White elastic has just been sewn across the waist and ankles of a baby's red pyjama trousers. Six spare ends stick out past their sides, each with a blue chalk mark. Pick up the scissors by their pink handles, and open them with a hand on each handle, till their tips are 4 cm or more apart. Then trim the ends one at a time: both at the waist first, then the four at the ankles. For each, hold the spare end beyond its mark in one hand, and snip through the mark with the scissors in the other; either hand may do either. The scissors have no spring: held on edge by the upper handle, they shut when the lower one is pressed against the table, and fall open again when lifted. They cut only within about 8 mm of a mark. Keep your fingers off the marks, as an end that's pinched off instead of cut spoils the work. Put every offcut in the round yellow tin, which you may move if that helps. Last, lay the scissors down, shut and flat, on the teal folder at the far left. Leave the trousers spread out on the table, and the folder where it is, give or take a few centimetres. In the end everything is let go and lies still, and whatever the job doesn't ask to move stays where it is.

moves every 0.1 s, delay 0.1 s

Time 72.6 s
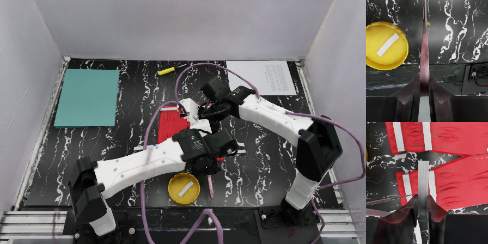C559 R524708368446584503504499600012 L527696329515590540598480508009

R490509474506510501490 L457485489498483497491
R490506480505508501490 L464484493499485497491
R486507481506508503490 L463483497504488498491
R483508484507508504490 L461485499507492501491
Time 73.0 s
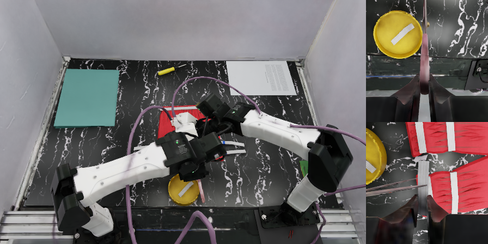C559 R523710356447585506508498600012 L517692325513591540596479516009

R483513478507508504490 L455487499509494503491
R482508484507506504490 L462488499507495502491
R484511480504505504490 L463487496507496500491
R489519474501504503490 L464487493508497499491
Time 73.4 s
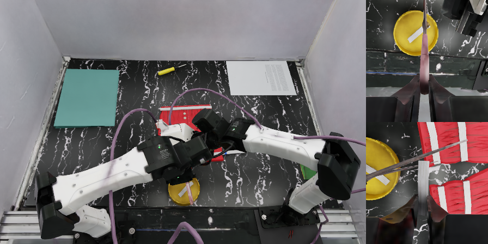C559 R518711348442581513511492599012 L507690322510590542597481517009

R490525465500502502490 L460488489508498499491
R494524470 L466488493508498499491
R493523470498500500490 L466490493506497499491
R485516475500498504490 L468498485501499500491
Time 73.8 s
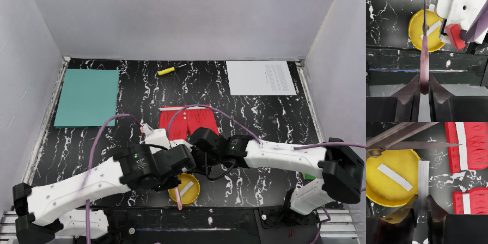C559 R516716336441580510507494600012 L498687318512587547596478515009

R479514473501496507490 L465506477497500502491
R479509480502497507490 L472505479497500502491
R481515493502500507490 L475503481498500499491
R484525505503503507490 L478502484498500498491
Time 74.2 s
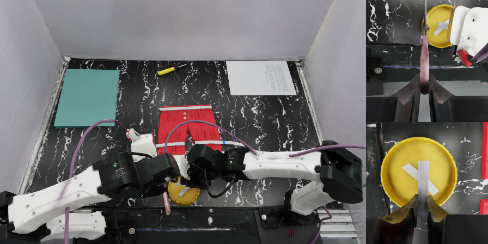C559 R515722325440580504501496600012 L490687313512587547597480512009

R487529509503504505490 L481503487499499497491
R489529509502503504490 L485500490499499497491
R487517510503503504490 L492501494499498497491
R485506511503503505490 L496501497499497498491
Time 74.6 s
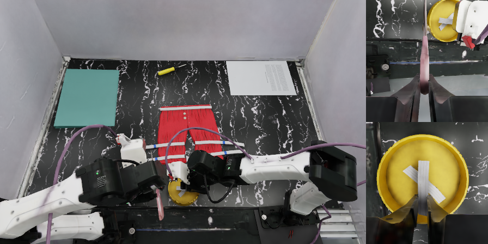C559 R515729325440580503501496600012 L484686310516586548597477509009

R486502510503503505514 L498503498499497499491
R489503509503503503514 L498502498499497499491
R490504509502503502513 L498502499499496499491
R491505508502503502500 L498501499499496498491
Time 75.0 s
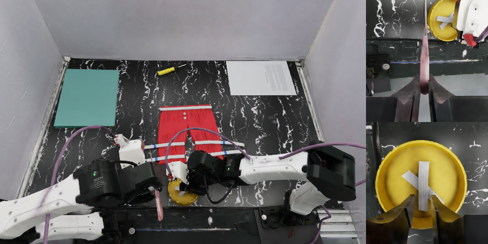C559 R513729325437578504501496600024 L484686309516586548597476509009

R492492508502503502500 L501499500499497497491
R494475507502502502500 L504497500500499496491
R497459509502502502500 L510494501500500497491
R500447512501503501500 L516491502
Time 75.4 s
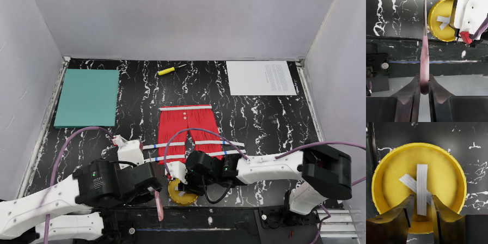C559 R512729326438578505502496600025 L484686309516586548596476511009

R509445519502502500500 L528487505
R518452524502501498500 L538482507500500497491
R521471518502500496500 L534482506500500496491
R525481520502496495505 L537484507500500496491
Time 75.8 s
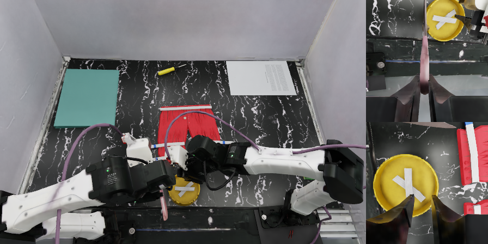C559 R513713334436576511509493599025 L491685310513588546597480512009

R527485521503494495505 L540486507500500497491
R526482526504493497500 L542484507500500497491
R527480529505493498500 L546488505499501497491
R528481528505491499500 L546492504498501498491
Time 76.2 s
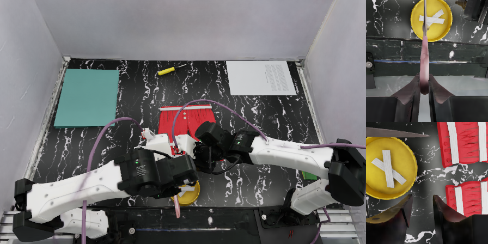C559 R520712341440579512509492599029 L500684312510589545598483512009

R530485528504490499500 L548493503498501499491
R523488518503491499500 L537492502498500498491
R524491514502490499500 L538494500498501497491
R526493513501489500500 L537494499498501497491
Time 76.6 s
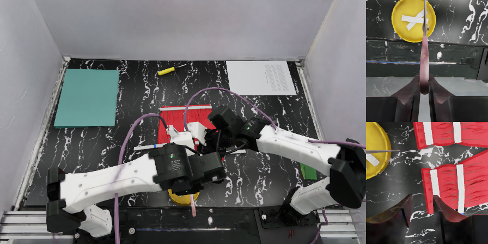C559 R529711352442580513507489599029 L513685314508590543598486511009

R532495517500490500500 L546492498498501496491
R526494514500492500500 L536494498498501497491
R526497508499490500500 L534497498498501497491
R528500506498489501500 L533496500499500496491
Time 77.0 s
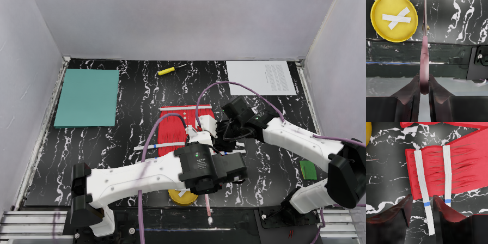C559 R539712359443581511504489599029 L525686314507590543599487510009

R534503509497489501500 L542494501499501494491
R528502506497491501500 L534495500499501495491
R527506499495489502505 L533499502500501494491
R528509495493488503505 L534501505500500492491
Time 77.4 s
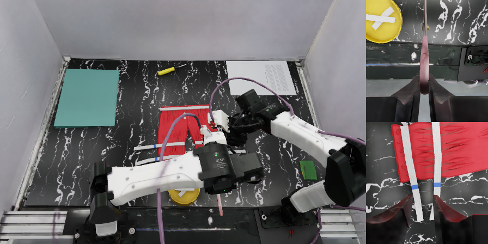C559 R548713364443581509502490599030 L534687315509590543599486510009

R534511496492489504500 L539501507501500491491
R537514495492490506500 L542510511501500490491
R531514490493489508500 L540515514501500491491
R522511486493489509500 L533514514501500491491
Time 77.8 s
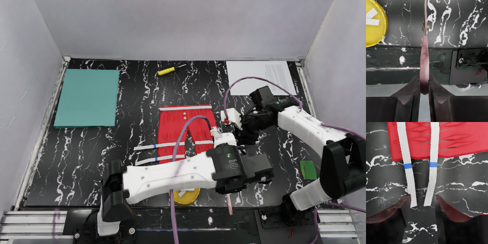C559 R560717368441580504499494600034 L543692317511589543598483510009

R513514483494490508500 L524517512501501493491
R505515482494491507500 L516518512501501495491
R501516482494493506500 L511517512500501496491
R499513485495495506500 L511512512500502496491
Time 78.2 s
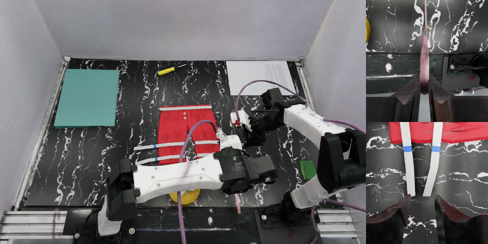C559 R566721368437578500494496600034 L548698319515588544597479510009

R499510488496496506500 L510509510500502496491
R498507490497496505500 L509507508500502496491
R497506491497497505500 L508507506500502497491
R496507491497497504500 L507507506500502498491
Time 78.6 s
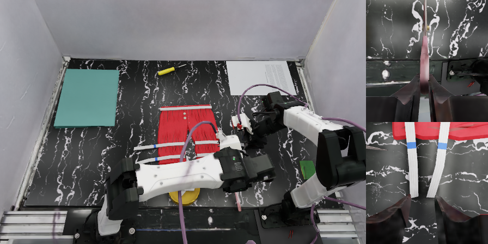C559 R567724367436577498493497600034 L549702321516588545597477510009

R496508490496497504500 L506506507500502498491
R496509490496497504500 L505508507499502498491
R497506490496497504500 L504506506
R497504489496498504500 L505503505
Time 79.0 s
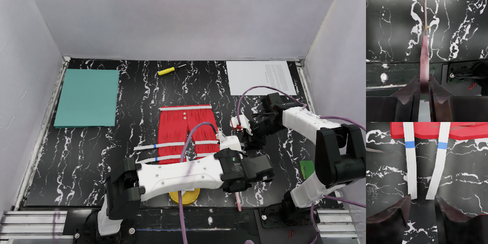C559 R567727367436577497492497600034 L549704323516588545597477510009

R496501490497498504500 L506500503499502498491
R496500490497498504500 L505500502499502498491
R496500489496498504500 L505500502499502498491
R497499489496498504500 L505500502499502498491
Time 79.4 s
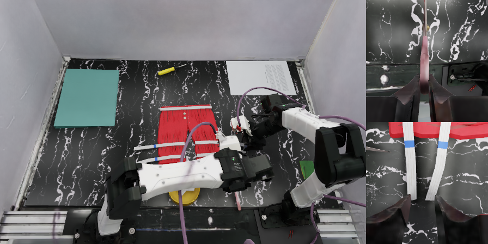C559 R567727367436577498492496600034 L549704323516588545597477510009

R497499489496498504500 L504500501
R499500491496498502500 L503500501
R499500493497499501500
R500500496
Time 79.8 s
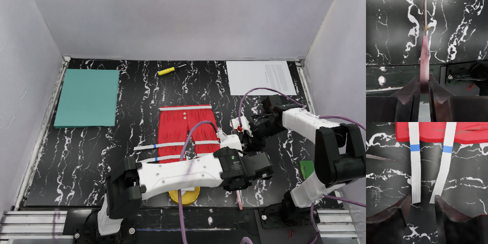C559 R566727365434575495491498600034 L551704323518588545597475509009

R500500498
hold
hold
hold
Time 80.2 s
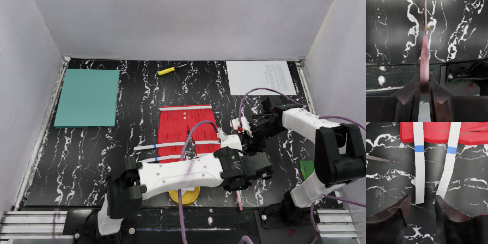C559 R566727364433574494490500600034 L551705323518588544597476509009

hold
R499503498 L498500499501500500491
R498505496500502500500 L497500498503500500491
R497510494500503500495 L495500496504499500491
R496512496501503500494 L494498495506499500491
R496511502502503500493 L493495495506499500491
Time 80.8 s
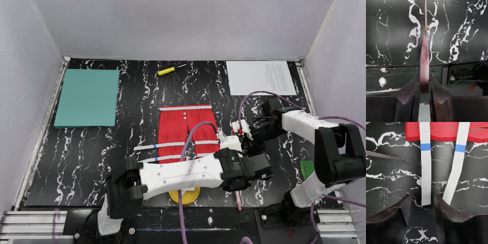C559 R566730361434574492491502600031 L550706324517588545597476509009

R497509506504502500500 L491494493506499500491
R498508509504502500500 L491492493505498499491
R499509507503501500500 L492491495505498499491
R500509506502501500495 L494490496504498498491
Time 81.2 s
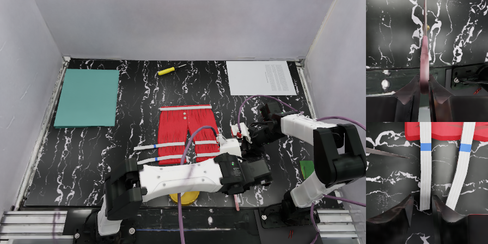C559 R566733361433574494492501600027 L549707322516586548597478507009

R501510506501501500495 L495490498504498498491
R501510505 L495489499503498498491
R501511503 L495489499503498498491
R501511503501500498479 L495489499503498498491
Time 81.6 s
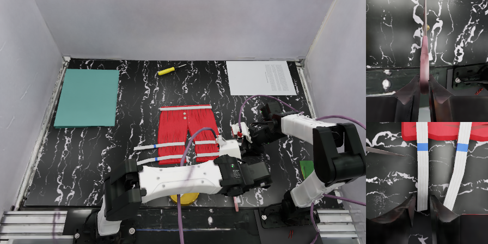C559 R566733362432573495493501600021 L549708322516586549597478507009

R501512503501500497479 L496489499503498498491
R502511500500500497488 L497492500
R502511499500500497490 L497497501
R502511499500500497490 L498501501
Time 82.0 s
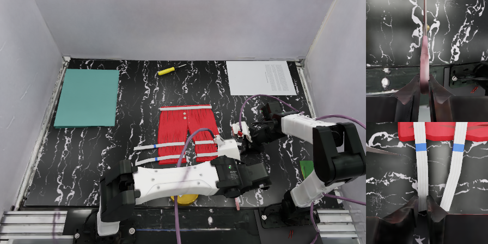C559 R566733363431572496493499600012 L548704322518584552596475508009

R502511499500500496490 L498502501
R501503499500500496490
R501496498500500497490
R501495498500500497490
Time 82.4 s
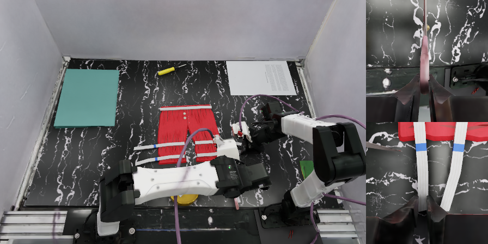C559 R566733363431572496493499600012 L548704322517584552597475508009

R500490498500500497490
R499486499501500497490
R499482500501500497490
R499480503502500497490
R499479506503501498490
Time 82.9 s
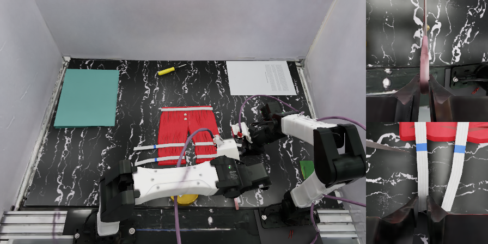C559 R566731361432573493492502600012 L548704322517584552597475508009

R499482506503501498490
R499483506503501498490
R498482507503501498490
R498481507503501499490
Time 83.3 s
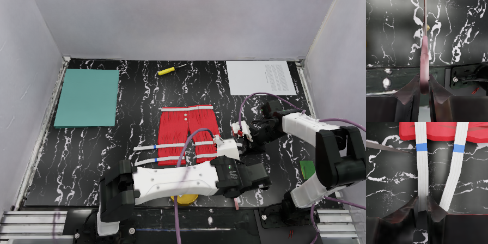C559 R566729361433574493492502600012 L548704322517584552597475508009

R498483507504501499490
R499486507504501499490
R499488507504501499490
R499489507504501499490
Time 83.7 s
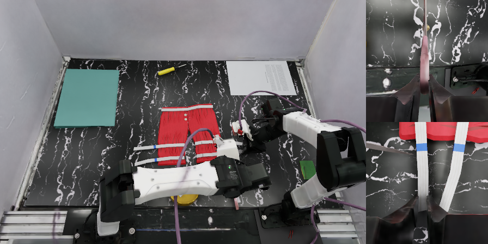C559 R566727361433574493492502600012 L548704322517584552597475508009

R499489508504501499490
R499489508504501499490
R498490508504501499490
R498493506
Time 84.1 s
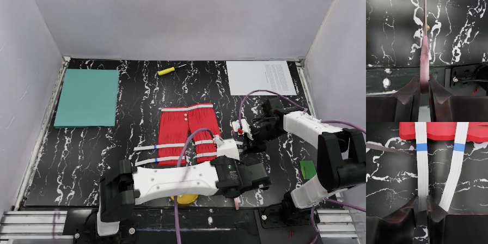C559 R566726361433574494492502600012 L548704322517584552597475508009

R499497503
R500500502
R500501502
hold
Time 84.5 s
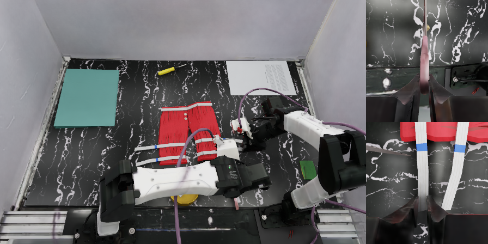C559 R565725361434575495493500600012 L548704322517584552597475508009

hold
hold
hold
hold
hold
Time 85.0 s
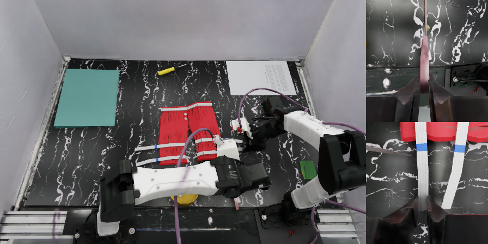C559 R565725362434575495493500600012 L548704322517584552597475508009

hold
hold
hold
hold
